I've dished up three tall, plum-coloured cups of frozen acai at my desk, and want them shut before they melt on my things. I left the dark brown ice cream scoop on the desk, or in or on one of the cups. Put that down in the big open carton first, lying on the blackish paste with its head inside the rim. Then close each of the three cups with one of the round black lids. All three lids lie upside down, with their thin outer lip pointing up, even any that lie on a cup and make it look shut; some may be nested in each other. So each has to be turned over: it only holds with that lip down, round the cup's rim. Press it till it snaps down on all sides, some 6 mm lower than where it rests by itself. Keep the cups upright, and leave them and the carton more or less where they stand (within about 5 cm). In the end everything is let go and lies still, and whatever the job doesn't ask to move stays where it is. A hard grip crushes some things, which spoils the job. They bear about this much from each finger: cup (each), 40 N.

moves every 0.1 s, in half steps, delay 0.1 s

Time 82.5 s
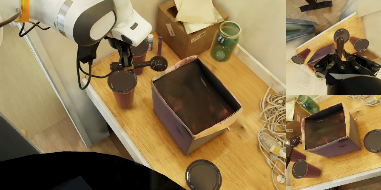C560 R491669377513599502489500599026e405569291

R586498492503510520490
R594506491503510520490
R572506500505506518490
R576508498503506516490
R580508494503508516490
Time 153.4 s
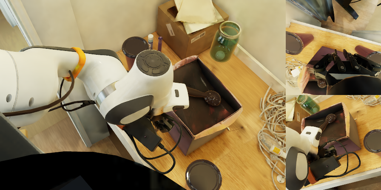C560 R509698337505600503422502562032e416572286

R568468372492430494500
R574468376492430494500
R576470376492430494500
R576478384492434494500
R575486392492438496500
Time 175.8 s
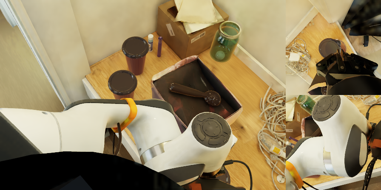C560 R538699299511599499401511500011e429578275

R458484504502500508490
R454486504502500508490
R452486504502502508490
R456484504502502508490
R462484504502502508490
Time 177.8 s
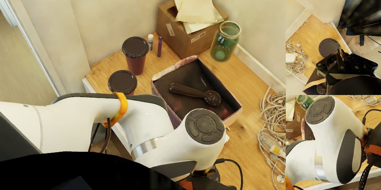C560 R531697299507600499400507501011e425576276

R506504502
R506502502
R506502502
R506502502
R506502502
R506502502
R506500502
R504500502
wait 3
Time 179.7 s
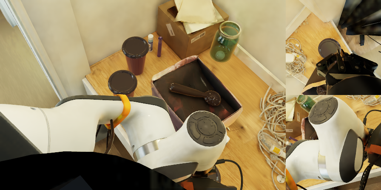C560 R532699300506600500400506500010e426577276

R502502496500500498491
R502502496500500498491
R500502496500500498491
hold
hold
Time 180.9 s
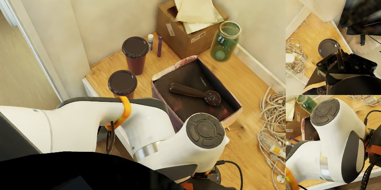C560 R532700300507600501400507501008e427577275

hold
hold
hold
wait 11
R500500500500500500540
R502500500500500500540
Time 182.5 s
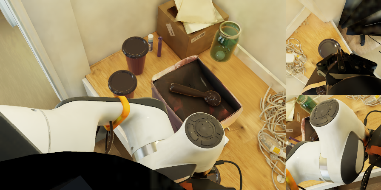C560 R532699300507600500400507500009e426577275

R502500500500500500540
R502500500500500500540
R502500500500500500532
R502500500500500500523
R502500500500500500514
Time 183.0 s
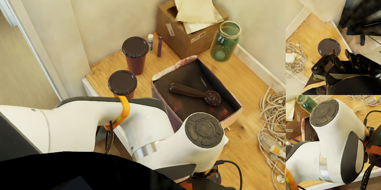C560 R532699300507600500400507500050e426577275

R502500500500500500505
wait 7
R508500500
R516502499
R522504501
R526508501
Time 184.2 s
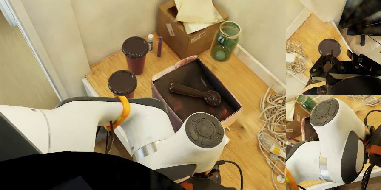C560 R532699299508600500400508500060e426577275

R522516503
R518522503
R512526503
R510528504
R508530504
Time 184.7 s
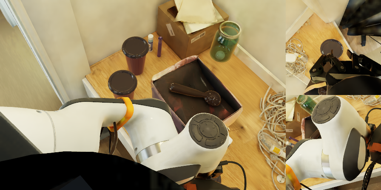C560 R534700299508600500400508500060e428578275

R506530504
R508526506
R506526506
R504528504
R502526504
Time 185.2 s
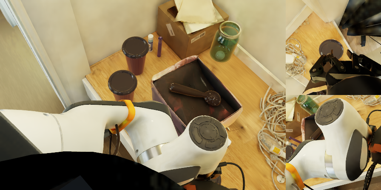C560 R534703299507600500400507499060e429579275

R502522504
R500520504
R500520504
R500520504
R500518502
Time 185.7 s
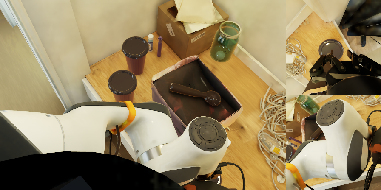C560 R534703299508600500400508499060e430579275

R500514502
R498510500
R498510500
R498478500
R500448500
R492414496
R484386491
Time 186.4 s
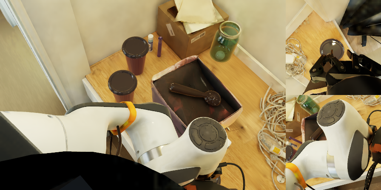C560 R535703299508600500400508500060e429579275

R457362478
R434352469
R416352458
R402356453
R414396468
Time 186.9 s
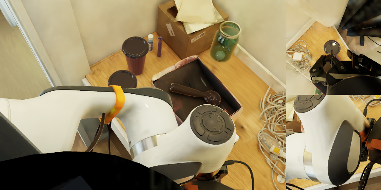C560 R532682294509600499400509501060e418572276

R433436485
R452470498502498506500
R462488506504496506500
R470490507504496506500
R474486507504498504500
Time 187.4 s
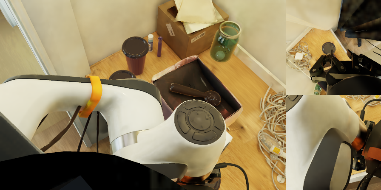C560 R525674290508600498400508501060e408568277

R480484505
R486484503
R490490500
R496496500
hold
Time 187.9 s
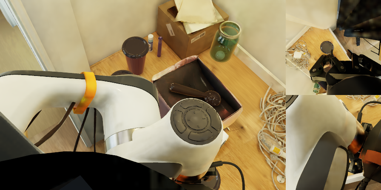C560 R522671291507600500400507501060e405567277

hold
R504504500
R504502500
R504502500
R504502500
R504502500
R504502502
R504502502
R504502502
R504502502
R504502502
R504502502
R504502502
R504500502
R504500502
R504500502
R504498502
R506498500
R504498500
R504498500
R504500500
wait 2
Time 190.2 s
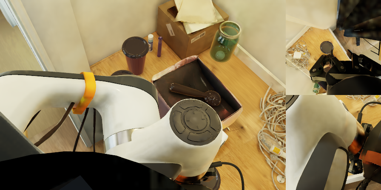C560 R522672291507600500400507501060e405567277

hold
hold
hold
hold
hold
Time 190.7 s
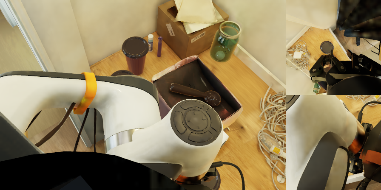C560 R522672291507600500400507501060e406567277

done
